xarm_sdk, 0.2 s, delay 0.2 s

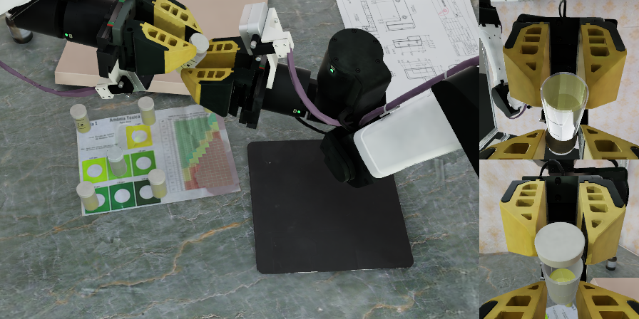R 360 51 186, 20 97 10, 98 -20 -1, 19. L 360 53 226, -22 -97 -10, 98 -22 -2, 22. Camera -112 2 711, 55 -1 -83, 0 -100 1
right.set_servo_cartesian([360.2, 51.1, 186.0, -5.9, -84.0, -95.7])
right.set_gripper_position(176)
left.set_servo_cartesian([359.9, 52.6, 226.4, -167.0, 83.9, 90.3])
left.set_gripper_position(197)

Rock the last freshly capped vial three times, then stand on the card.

right.set_servo_cartesian([360.6, 46.8, 207.9, 13.3, -83.0, -116.3])
right.set_gripper_position(0)
left.set_servo_cartesian([361.0, 54.6, 220.1, -168.4, 82.5, 89.2])
left.set_gripper_position(148)
